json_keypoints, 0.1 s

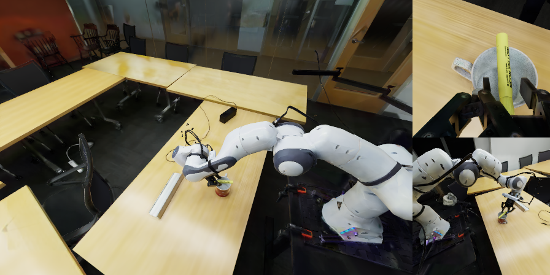R 575 -83 108, -64 -17 -75, -25 97 0, 42. Camera 494 433 978, 21 -68 -70, -96 -28 -1
{"arm": {"points": [651.3, -63.0, 198.6, 582.7, -113.3, 108.4, 567.1, -52.9, 108.1]}}

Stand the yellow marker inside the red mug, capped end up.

{"arm": {"points": [651.3, -62.9, 198.6, 582.2, -111.1, 108.3, 567.6, -54.6, 108.1]}}
